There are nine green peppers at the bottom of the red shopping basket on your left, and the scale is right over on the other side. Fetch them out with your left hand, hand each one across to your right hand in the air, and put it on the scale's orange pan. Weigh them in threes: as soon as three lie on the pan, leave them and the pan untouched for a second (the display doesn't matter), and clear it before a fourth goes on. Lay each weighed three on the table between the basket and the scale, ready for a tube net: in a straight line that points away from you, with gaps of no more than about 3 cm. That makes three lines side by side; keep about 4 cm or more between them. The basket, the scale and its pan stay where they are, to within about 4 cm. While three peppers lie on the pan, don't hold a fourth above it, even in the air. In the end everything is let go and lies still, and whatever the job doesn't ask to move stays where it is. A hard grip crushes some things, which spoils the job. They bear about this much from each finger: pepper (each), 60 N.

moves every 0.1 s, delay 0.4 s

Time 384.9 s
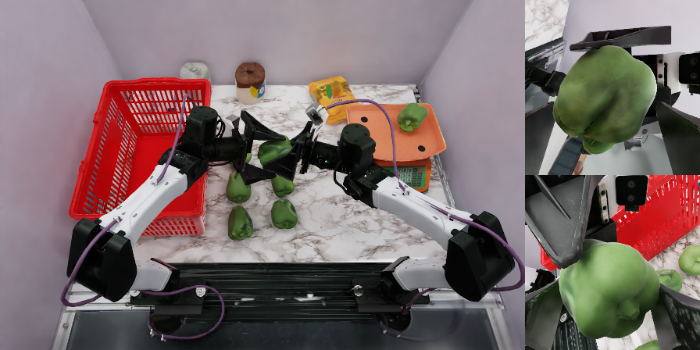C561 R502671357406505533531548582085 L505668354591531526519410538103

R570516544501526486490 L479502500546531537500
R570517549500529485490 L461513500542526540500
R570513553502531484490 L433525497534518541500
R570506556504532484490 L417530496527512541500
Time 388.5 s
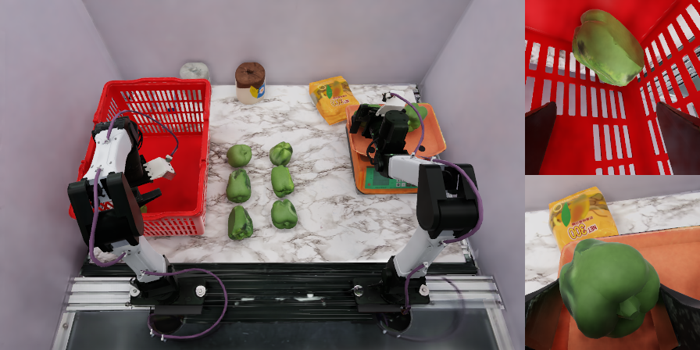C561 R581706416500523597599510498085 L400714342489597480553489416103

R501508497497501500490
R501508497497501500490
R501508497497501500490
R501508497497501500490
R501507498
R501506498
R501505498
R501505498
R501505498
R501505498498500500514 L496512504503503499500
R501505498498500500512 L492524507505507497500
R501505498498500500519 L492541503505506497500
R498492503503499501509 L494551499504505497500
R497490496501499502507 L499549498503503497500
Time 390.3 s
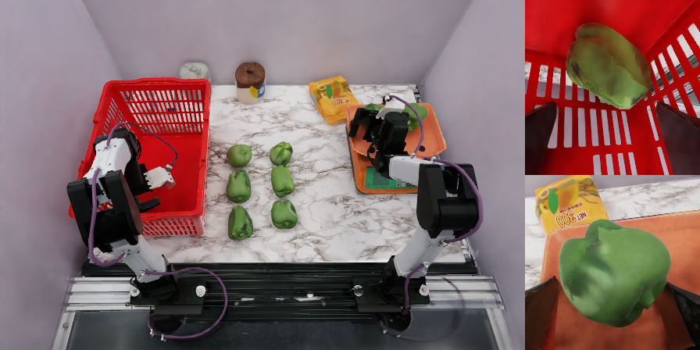C561 R583710415502529596600507496102 L398724340490598480550487414103

R494423476512498504500 L500515497500500500500
R493432493516497504500 L500510497
R492449501515497504500 L500507498
R492461507513497504500 L500505498
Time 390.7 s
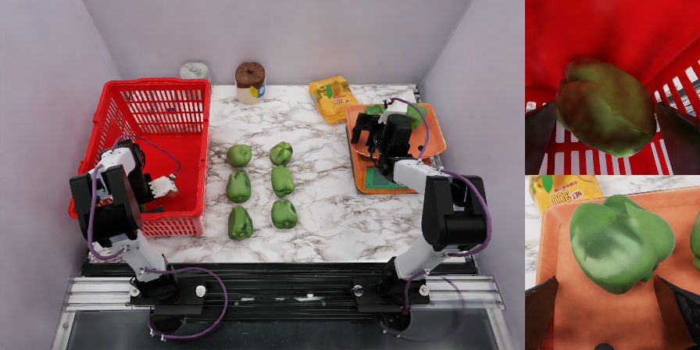C561 R584708405504538592600504494103 L399734339492598480549486414103

R491464509513497504500 L500504497
R491461511514497505500 L500504497
R491459512516497505500 L500504497
R492459512516497504500 L500502498
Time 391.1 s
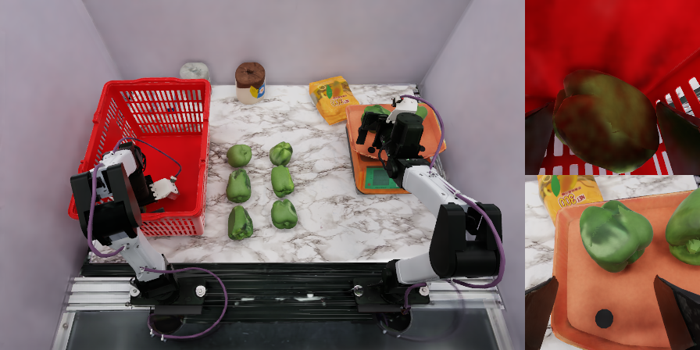C561 R585699399504538593600504494103 L399736339493598480549486414103

R493460512515497503500 L500501497
R494464511513497502500 L500500497
R496472510510498502500 L500500497
R498480508508499501500 L500500497
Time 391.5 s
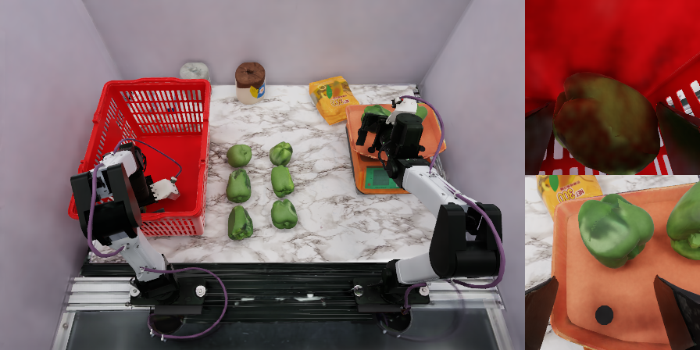C561 R585700399504538592600505493103 L399737339492598481549487414103

R499488505505500500500 L500500497
R500496502 L500500497
L500499498
R502502500 L500499498
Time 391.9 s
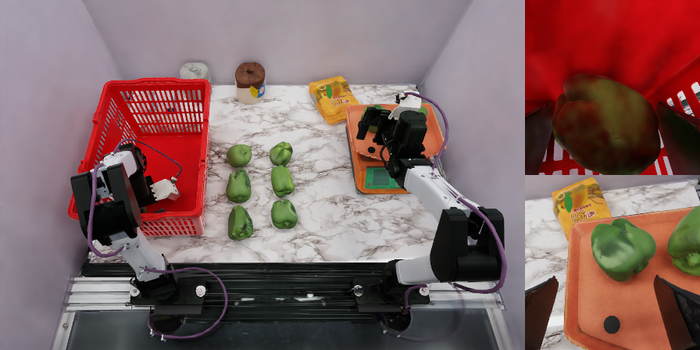C561 R583692401501530596600509496103 L399737339492598481549487414103

R501503500 L500499498
R501503499 L500499498
R500503499 L500499498
R501503499
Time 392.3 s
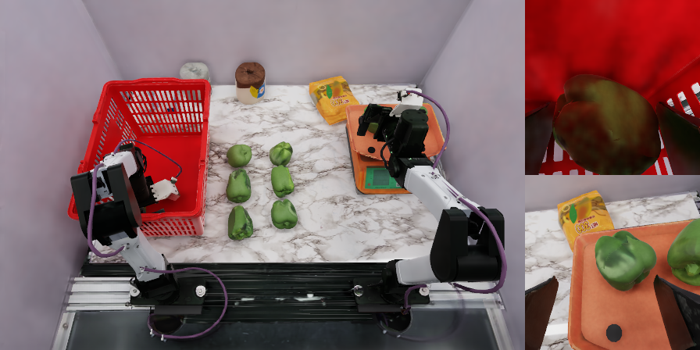C561 R583690402501526597600509497103 L399738338492598481549487414103

R501503499
R501503499
R501503500
R500502500
R500502500
R501502500
R496502496498497501500 L500499499500500500460
R492502492497495502500 L500499498499500500460
R486500485497491504500 L501500501501500499460
R480496480498488505500 L501500505502500499460
R475493473498485507500 L505491502500499498460
R471496467496483508500 L510482499498498497460
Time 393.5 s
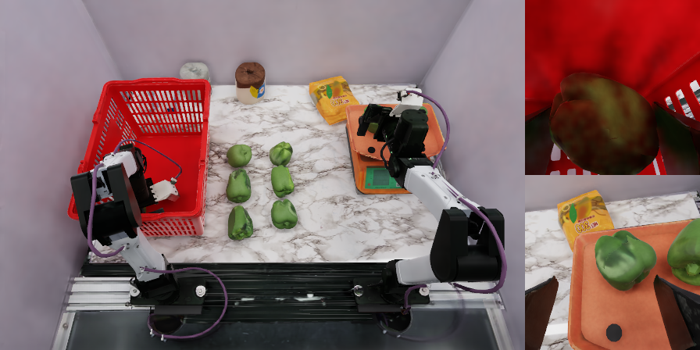C561 R583690402501526597600509497103 L399737338492598480549486414093

R469502462494481509500 L518463502500494496490
R468505460492480510500 L524445506503490495490
R467506459492480510500 L536428513514480492490
R467506459492480510500 L545420520525472488490
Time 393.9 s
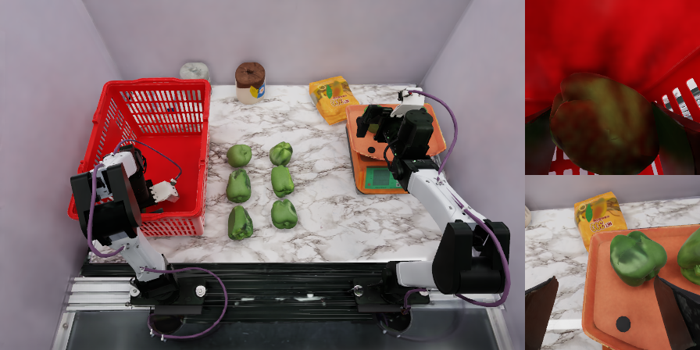C561 R579685397491524597599512506103 L399737337492597478549485414088

R467506458492479510500 L552417521530466482490
R467505458492479510500 L556418520530465477490
R467505459492480510500 L559420520526465471490
R467505459492480510500 L561421520524466466490
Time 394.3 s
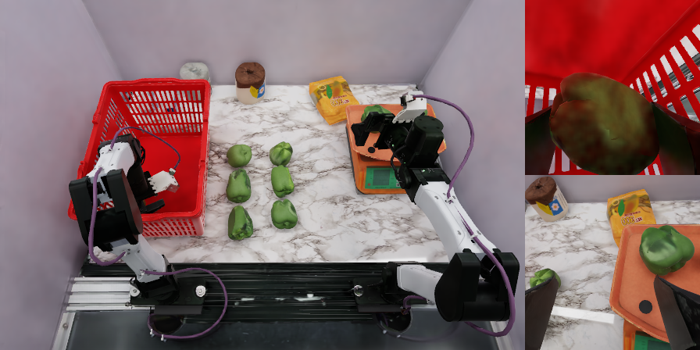C561 R571679388474523594596519522103 L403724338497598481557486419088

R467506459492480510500 L564421521518466463490
R468505459492480510500 L566421521514466461490
R466505460492479509500 L571422522507466460490
R465504460492479509500 L574425522501467460490
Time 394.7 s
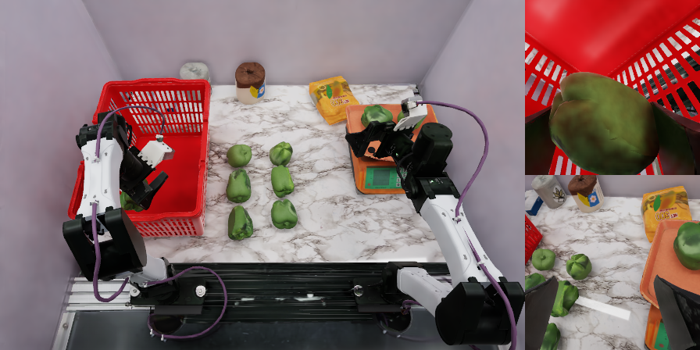C561 R564674377457520588589526538103 L416700342513599510579496439088

R463504461492478509500 L581431524494469461490
R463503462492478509500 L584436527488470462490
R463502464492478508500 L589443532486470461490
R463502465492478508500 L593446536487469461490
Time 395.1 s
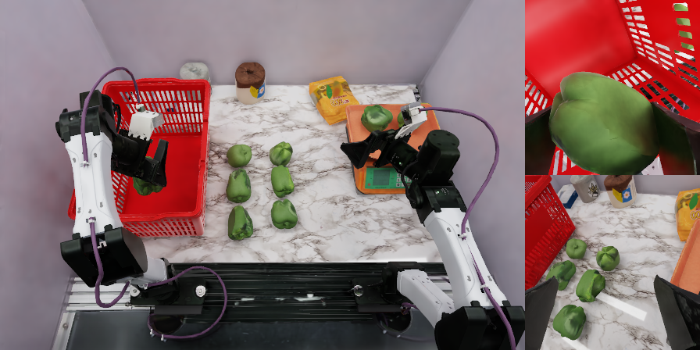C561 R557669367442516580580532551103 L431679346534590529591476467088

R462501468492479507500 L598453536489471457490
R462498470493479507500 L600455539494472453490
R462497474495481506500 L600463535495476449490
R463495479496483506500 L599465528497480445490
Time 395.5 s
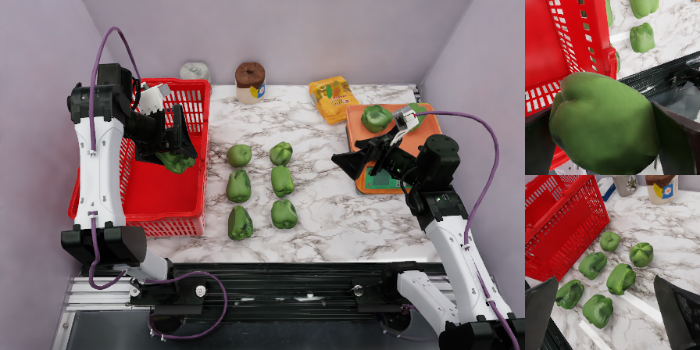C561 R548666359429512569568537563103 L449666352548582530587452493088

R466495487498487505500 L595468520498486445490
R469495493498489504500 L594471514499491443490
R475497499498493503500 L584488504497497452490
R480499501499495502500 L576504494495502459490
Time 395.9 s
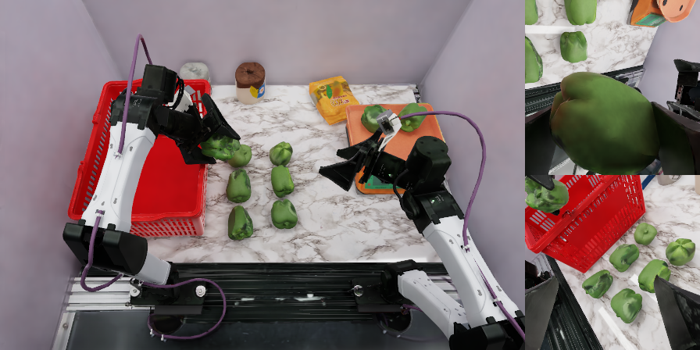C561 R536664350416510553551544574103 L478666358564570531562429532088

R488499502 L559495492499504467490
R493497501 L541478495505505474490
R497497501 L525458503511504479490
R497498501 L517451508515504482490
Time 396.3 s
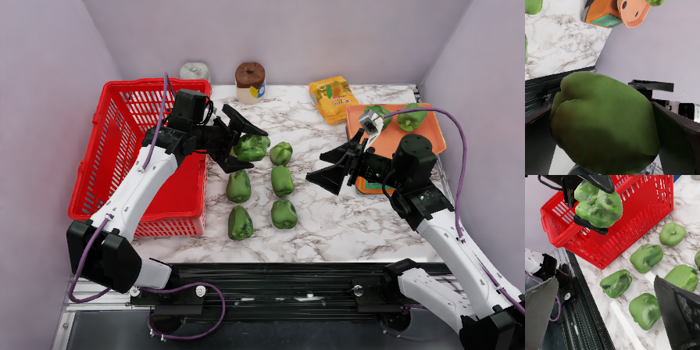C561 R527664347410509542541547578103 L497673361577554535534420549088

R497499500 L513457504514505485490
R497499500 L512462501513506488490
R497500500 L511466499513506489490
R498500500 L510469499512505490490
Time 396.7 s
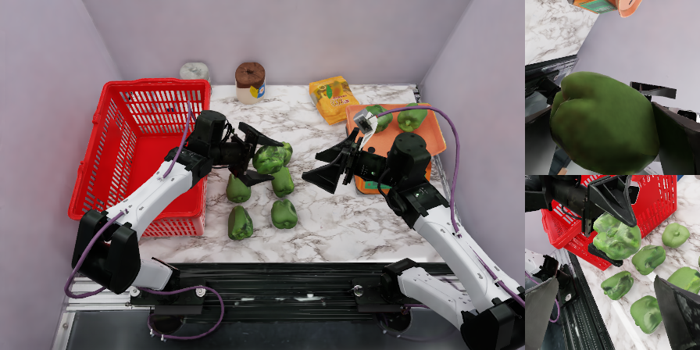C561 R526664347409509541540547579103 L506680359583546532521421558088

L508472500511504492490
L506477501510503494490
L504481502509502496490
L502485503507500497490
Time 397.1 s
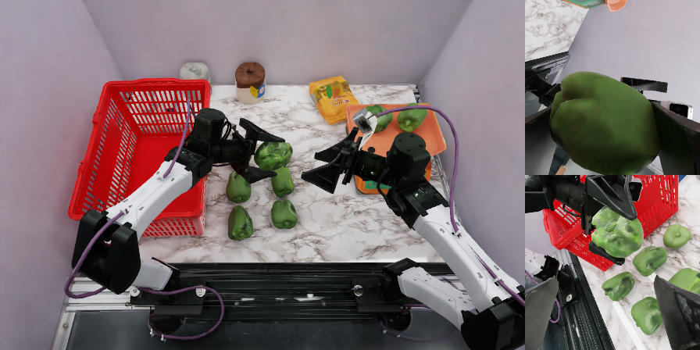C561 R525664347409508541539547579103 L508676359586540532518418555088

L501488503506500498490
L501491502504499499490
L500495501
L499497501
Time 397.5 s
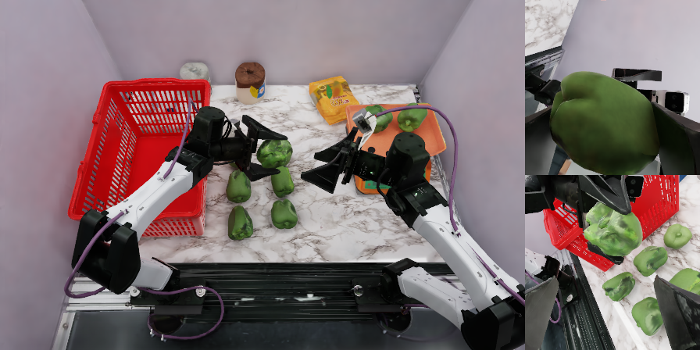C561 R525664347409508540539548579103 L509672359589534531515415550088

hold
hold
L499501501
L499502502
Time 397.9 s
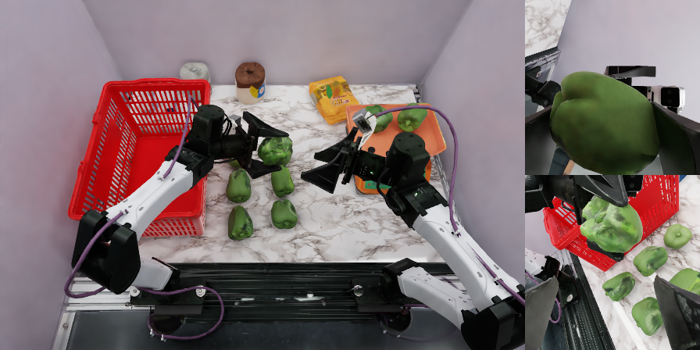C561 R525664347409508540539548579103 L510670359589531532514413547088

L499502502
L499502501
L499502501
L499502500
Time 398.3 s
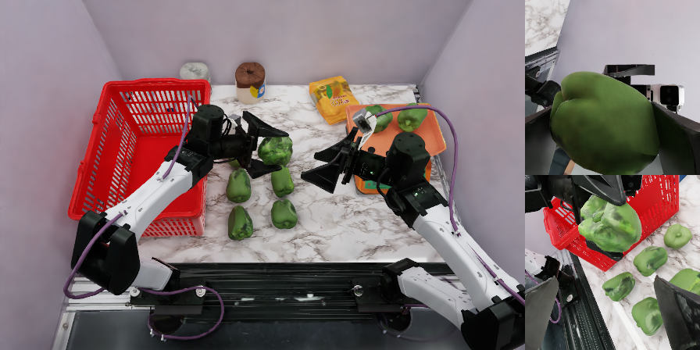C561 R525664347409508540539548579103 L510669359589531532514412546088

L499502500
hold
hold
hold
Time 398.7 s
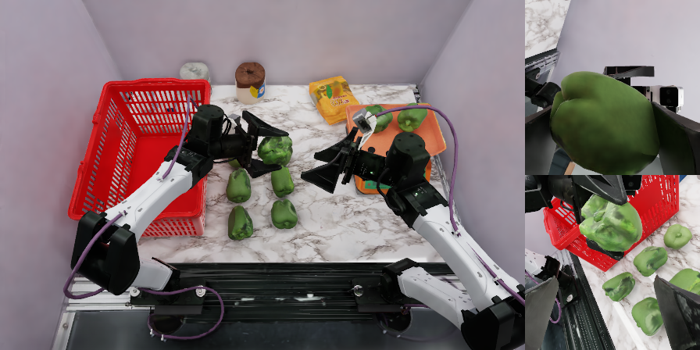C561 R525664347409508540539548579103 L510669359589531533513412546088

hold
hold
R493494511507499497500
R486488521515497495500
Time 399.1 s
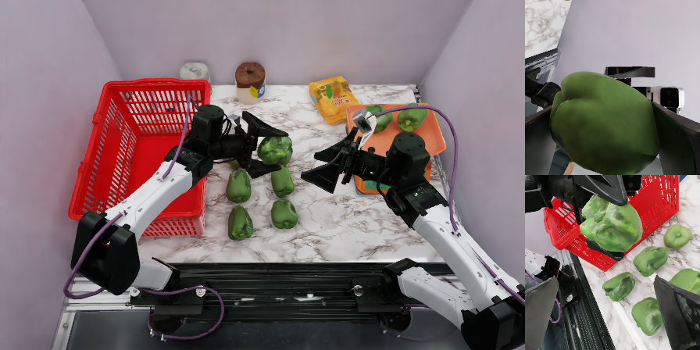C561 R525664347409508540539548579103 L510670359589532533514413547088

R469492528515498496500
R456501529513499497500
R453510524507500498500
R458505520505501499500
R470498517506503501500
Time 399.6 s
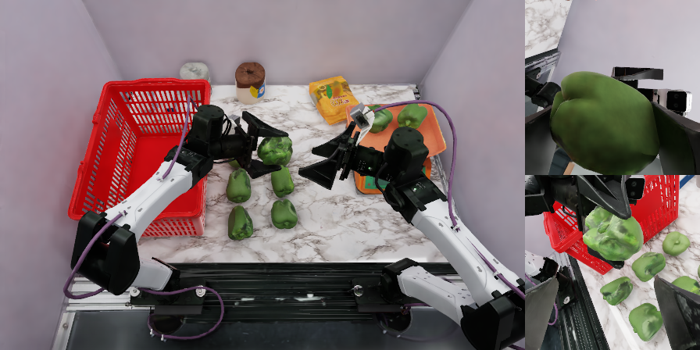C561 R522660350408507539538542582103 L510670359589532533514413547088

R477498512507502502500
R484507505505501501500
R487515501503500500500
R493513501
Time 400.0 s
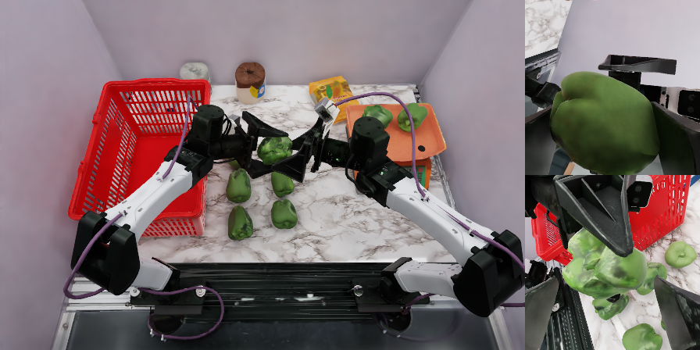C561 R507666356407510535536540584103 L510670359589532533514413547088

R497512500
R500512501
R501512500
R501513499
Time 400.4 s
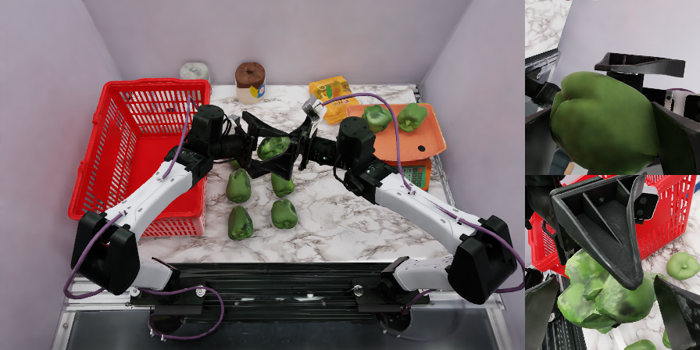C561 R501667357407508535536538585103 L510670359589532533514413547088

R501513499
R501512499
R501506500
R500502500
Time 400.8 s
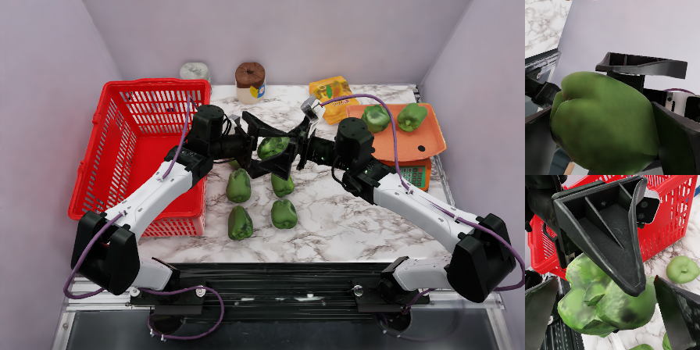C561 R500667358407507536536537586103 L510670359589532533514413547088

hold
hold
hold
hold
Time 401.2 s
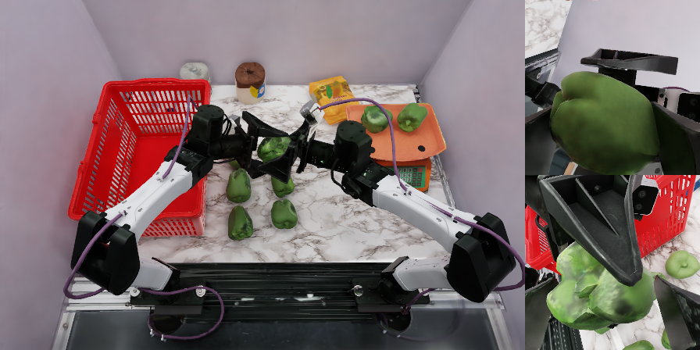C561 R501670357407509536536537586103 L510670359589532533514413547088

R500501500500500500460
R500501500500500500460
R500501500500500500460
R500500499499500500460
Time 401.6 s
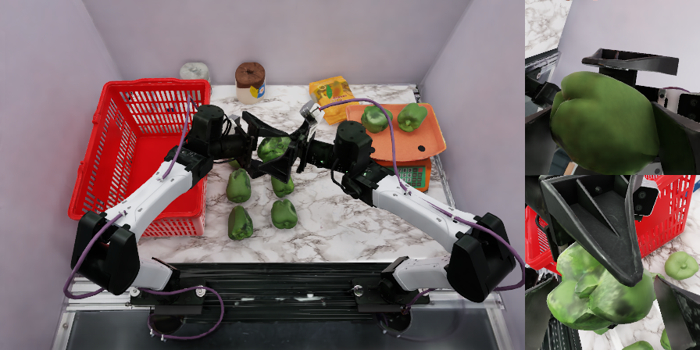C561 R501670357407508536536536586103 L510670359589532533514413547088

R500500499499500500460
R500500499499500500460
hold
hold
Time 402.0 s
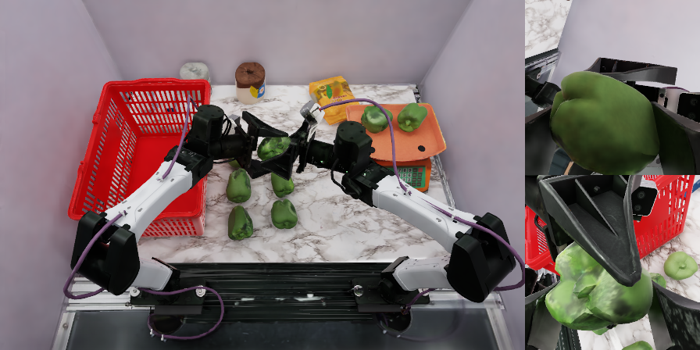C561 R501670357407508536537536586078 L510670359589532533514413547088

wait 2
L500500500500500500517
L500500500500500500517
L500500500500500500516
R500498501
R500496501 L501503501
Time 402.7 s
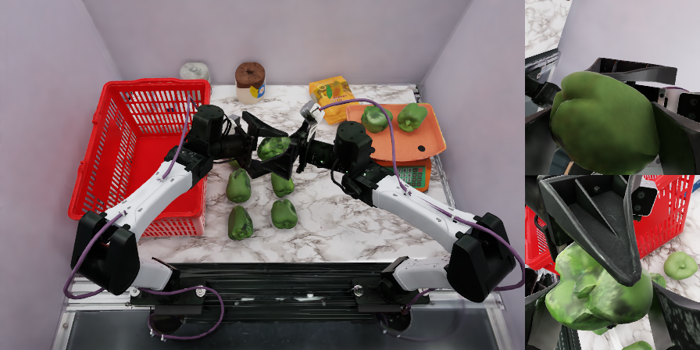C561 R501670357407508536537536586078 L510670359589532533514413547088

R500496501 L501503501
R500496501 L501503501
R500496501 L492504494499503502500
R500496501 L485505486500506504500
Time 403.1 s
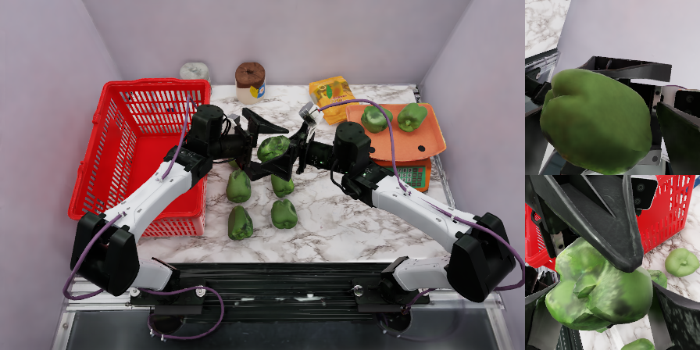C561 R501671357407510536537537585078 L510669359589531533514412546104

R508499500501499500490 L479494479509514509500
R517502498 L475483476518520513500
R538507503501503497490 L491469480532529515500
R558516505500507493490 L507462485541536516500
R574520513500515488490 L524468494545539516500
R581515519502520485490 L535484498544540518500
R582510523504522483490 L528497502545533520500
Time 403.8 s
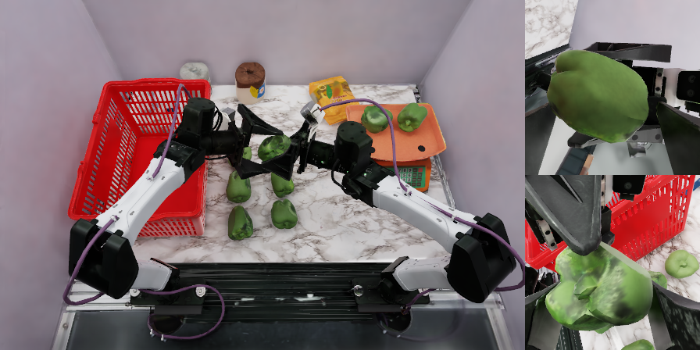C561 R502670357407509537537537585078 L504664356590534528524409534104

R583512527504524482490 L517499507548527521500
R583514530504525482490 L484505510547511524500
R583511532505526482490 L459510515546496526500
R584505532507526482490 L434528513534481527500
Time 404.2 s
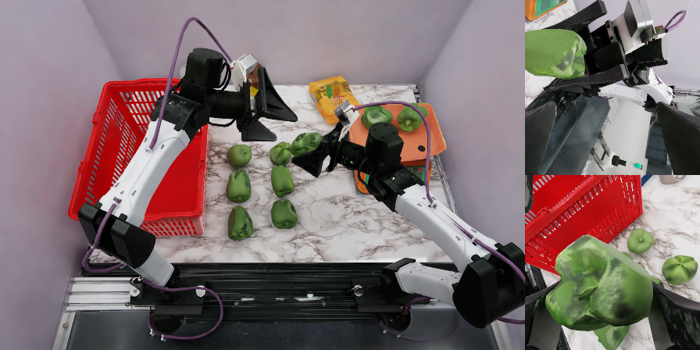C561 R525674364417516553555533576077 L512643359593532515535410473104

R585500533509527482490 L418531511527471526500
R587498535510528482490 L408533510522465523500
R588498537510529482490 L408531512520462521500
R587501539510530482490 L410535514517462520500
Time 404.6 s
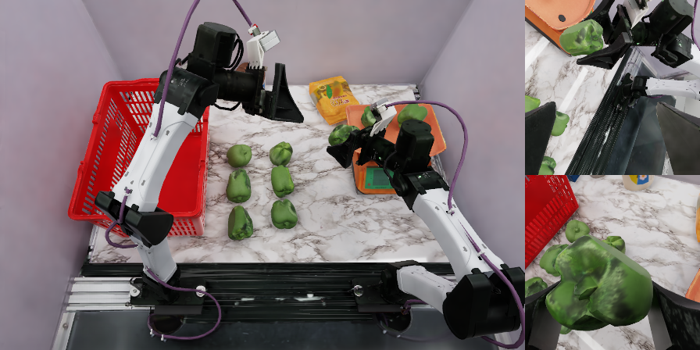C561 R551679374439527574579522557077 L511638361589539522542441431104

R586502541511531482490 L410537517515461520500
R572512538512527484490 L412538516514462520500
R560523534511524486490 L413537513513463520500
R536533522508514490490 L430533509509471517500
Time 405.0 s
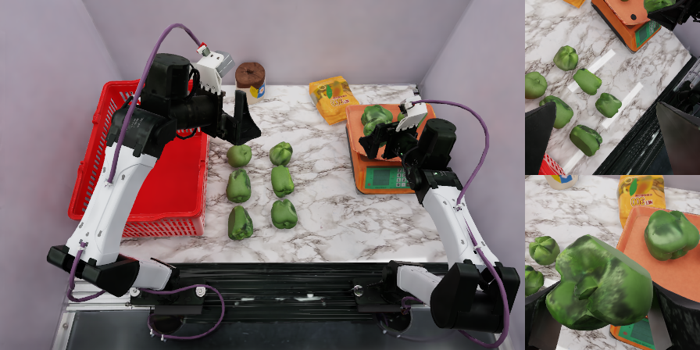C561 R577683383467532589594508532077 L484643359569545557572468439104

R520535514506507493490 L445530506506478514500
R510523508506503495490 L468522507502487510500
R506513507507501496490 L482521508499492507500
R506505506506501496490 L491516508498496505500
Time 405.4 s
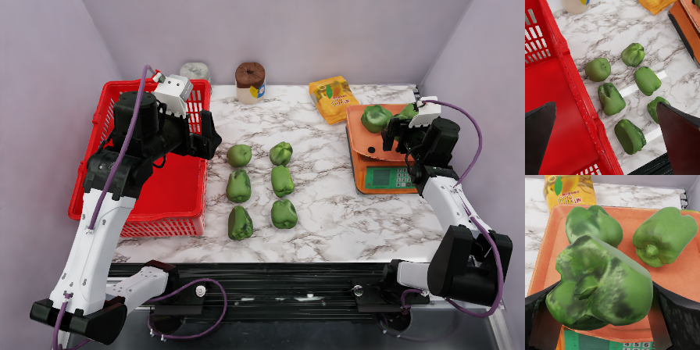C561 R596694393495532595600495507077 L459652359537544582593488465104

R505509503503500497490 L493517507497496504500
R505509500501500497490 L494519506496497504500
R504509498 L495519505495497503500
R503509497 L496518504495498503500
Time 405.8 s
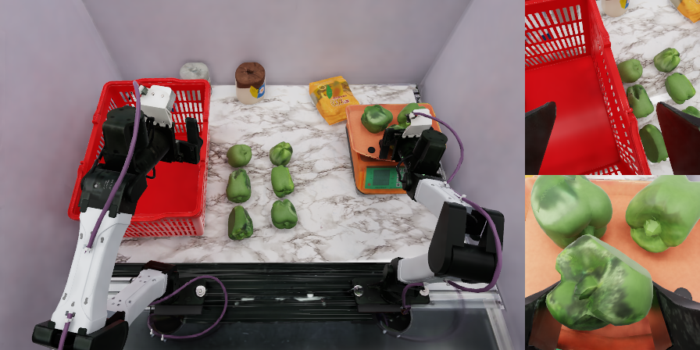C561 R599705395499532595600493503077 L450654359523540589597496476104

R503509497 L497511503497498502500
R503509497498500498490 L499506501
R504509497 L499502500
R503508497
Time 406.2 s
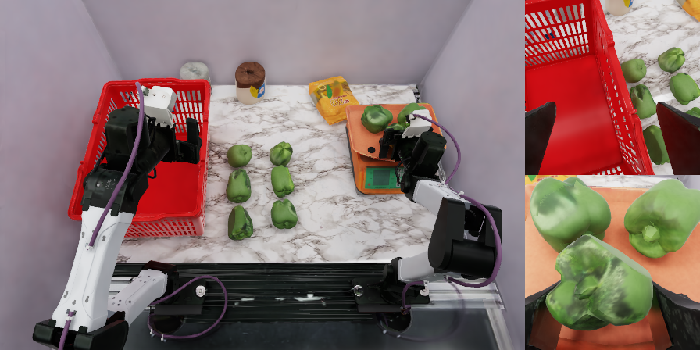C561 R599705396500529596600492503077 L449656360521542588597498478104

R502508498497500499490
R502508497497500499490
R502508497497501500490
R502508497497501500490
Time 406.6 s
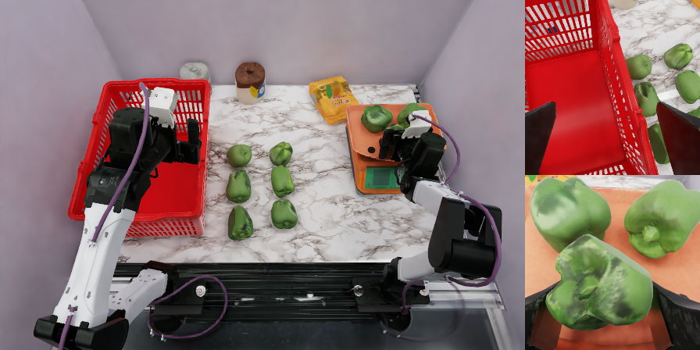C561 R599705396499528596600491503077 L448659361518544588598499480104

R502508497497501501490
R502507497497501501490
R502507497497501500490
R501507497497501500490
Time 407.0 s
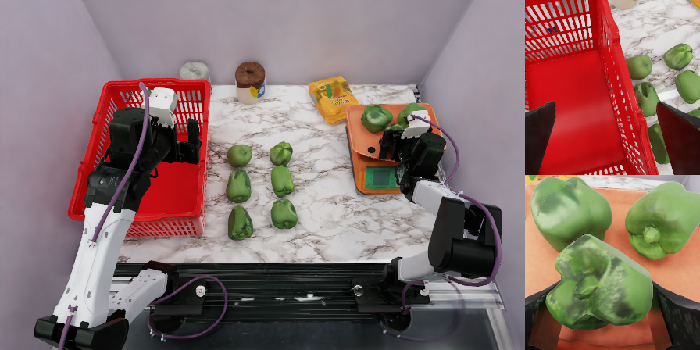C561 R599705396499528596599490504077 L448659361518544588598499480104

R501507497497501500490
R502507497497501500490
R501507498497501500490
R501507498497501500490
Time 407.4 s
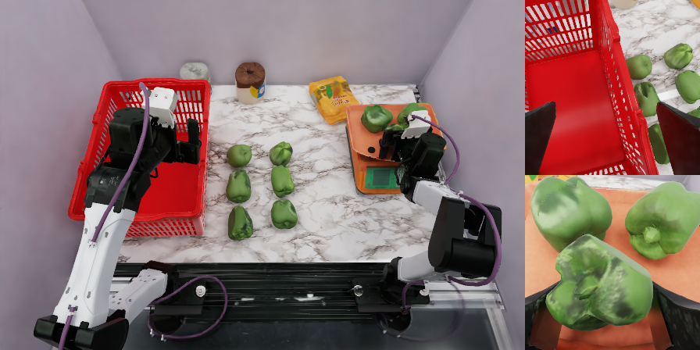C561 R599705396499528596599490504077 L448659361518544588598499480104

R501506498497501500514
R501506498497501500512
R501506498497501500511
R498495502
R497495502
R497495502
R497495501502499500510
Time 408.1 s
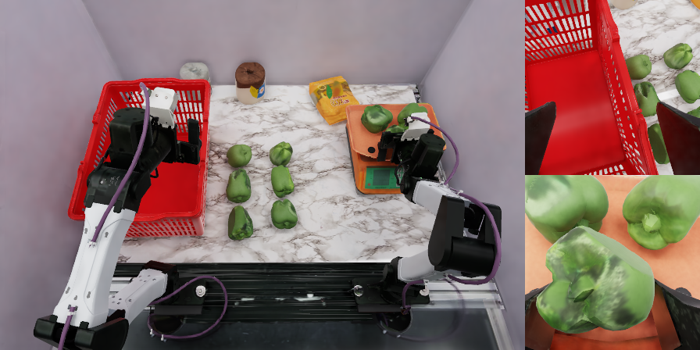C561 R600708395501532595600490503088 L448659361519544588598499480104

R498495501502499500510
R498495501502499500508
R496496501
R495496501
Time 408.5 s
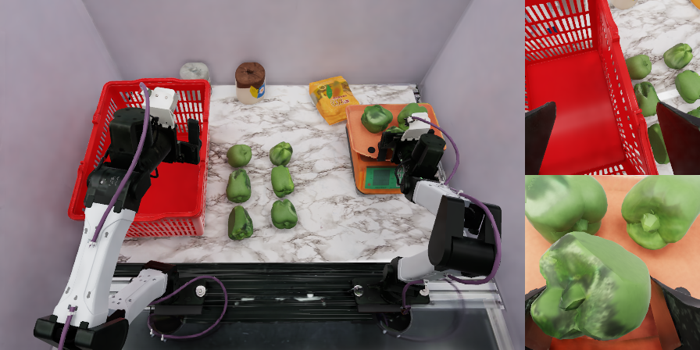C561 R600708395501532595600490502089 L448659361519544588598499480104

R496496501
R495496493498498501500
R494496484495498502500
R494487467491500503500
R495478453488502503500
R498469447478511503500
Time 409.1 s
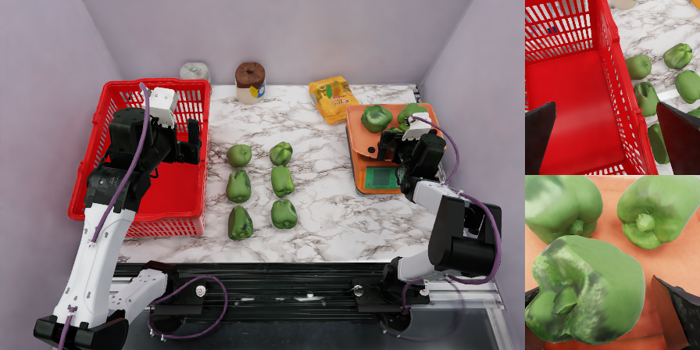C561 R601708395502531595599490501097 L448659361519544588598499480104

R502464448470519503500
R503461473460525499500
R501465490452529497500
R497477515460523496500
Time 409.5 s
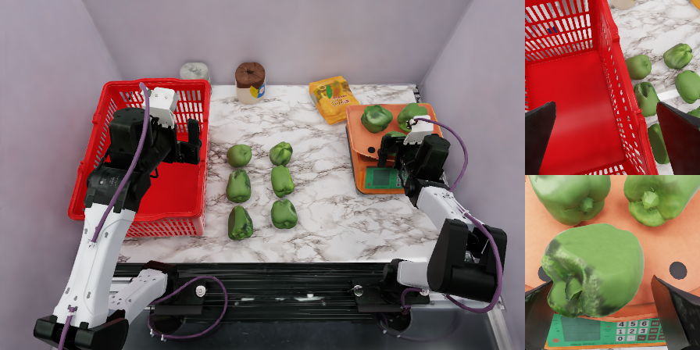C561 R599705384501541591600492502097 L448659361519544588598499480104

R496487529471517497500
R501498512483513497500
R504487503495510498500
R506483499503508499500
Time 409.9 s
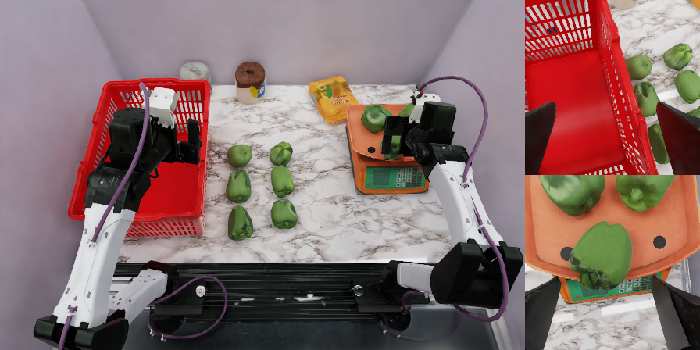C561 R596688383514567573599489491097 L448659361519544588598499480104

R505483503506506499500
R504481508508505499500
R503480510509505499500
R503481510509504500500
